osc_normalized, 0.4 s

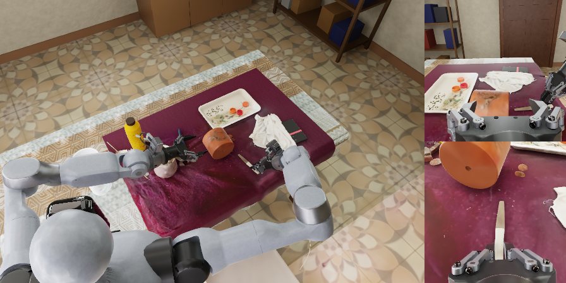R 451 -545 13, 47 34 -82, 58 -82 -1, 15. L 507 -321 174, 36 -87 -33, -92 -38 0, 89. Camera -239 -227 1218, 58 -11 -81, -19 -98 0

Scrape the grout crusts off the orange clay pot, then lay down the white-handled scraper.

[0.001, 0.014, 0.001, 0.003, -0.003, 0.008, 1.00, -0.003, -0.001, -0.002, 0.000, 0.000, 0.000, -1.00]
